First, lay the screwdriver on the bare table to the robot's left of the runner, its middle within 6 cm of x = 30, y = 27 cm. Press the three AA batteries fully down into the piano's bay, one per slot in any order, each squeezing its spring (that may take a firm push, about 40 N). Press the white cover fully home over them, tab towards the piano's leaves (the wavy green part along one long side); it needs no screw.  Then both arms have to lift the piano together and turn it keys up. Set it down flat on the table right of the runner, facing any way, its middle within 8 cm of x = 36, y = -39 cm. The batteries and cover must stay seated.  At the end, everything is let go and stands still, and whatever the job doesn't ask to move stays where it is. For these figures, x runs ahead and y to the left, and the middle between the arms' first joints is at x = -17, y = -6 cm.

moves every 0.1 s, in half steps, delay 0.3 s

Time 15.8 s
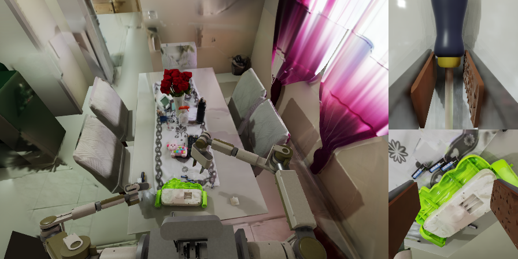C550 R500778400485598486568500426060 L404823389494591540599500514028

hold
hold
L500474500500500500507
L500450500500500500507
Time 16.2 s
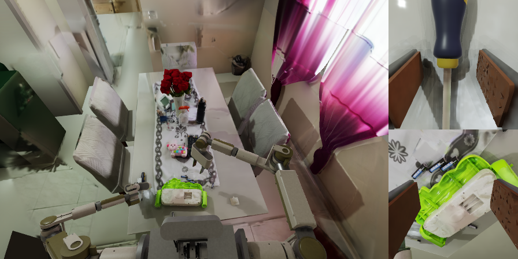C550 R500778400485598486568500426060 L404823389494591541599500514046

L502426502
L500412502
L500398502
L500390502
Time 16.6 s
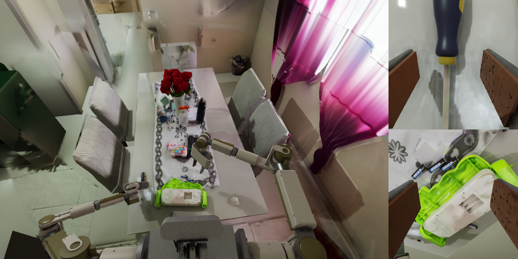C550 R500778400485598486568500426060 L404816388494591540599500514052

L500436504
L500482504
hold
hold
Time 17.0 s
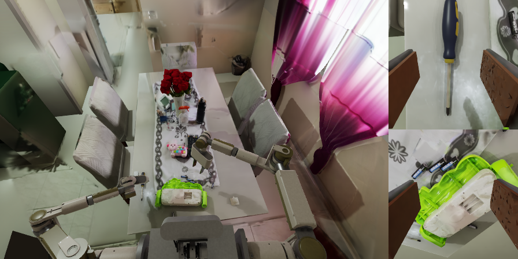C550 R500778400485598486568500426060 L404797388494592540599500514052

R496506504502496498500
R489526514508488496500
R477552521516478495500
R467570524520470491500
R457580524525462489500
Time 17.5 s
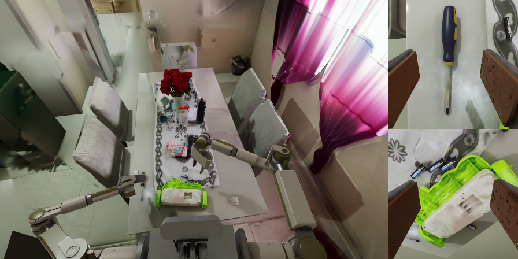C550 R499780401486598487570500428060 L405794389495591541599500514052

R447584520527458487500
R443580513527454485500
R440570507525454485500
R440558499521458487500
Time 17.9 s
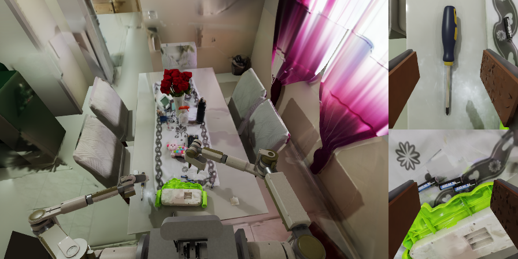C550 R493794407495600503586505449060 L405794389495591541599500514052

R444546493519462489500
R456532492514470491500
R472518491508482494500
R490508494502494498500
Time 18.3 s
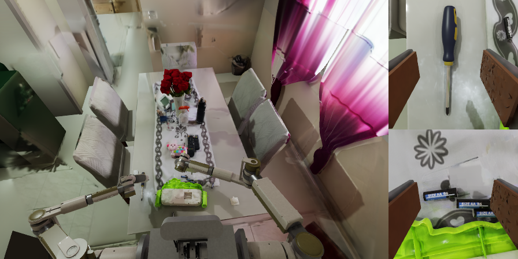C550 R481808410502598521598502481060 L405794389495591541599500514052

hold
hold
hold
hold
